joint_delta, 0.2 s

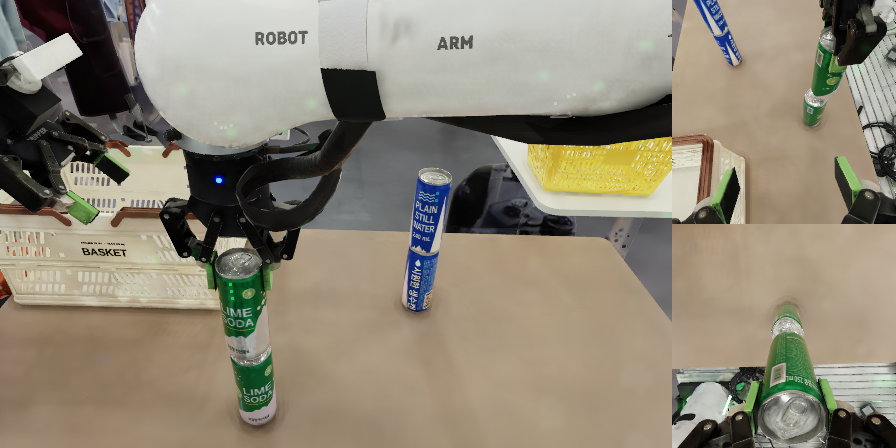R joints 39 11 22 -90 -4 100 64, 312 124 265, 0 0 -100, 1 -100 0, 54. L joints -26 -33 28 -135 -31 104 97, 397 293 309, 0 -71 -71, -100 0 0, 87. Camera -80 20 609, 82 1 -57, 2 -100 2

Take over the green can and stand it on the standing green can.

R499507498499498508498460 L500500500500500500500501
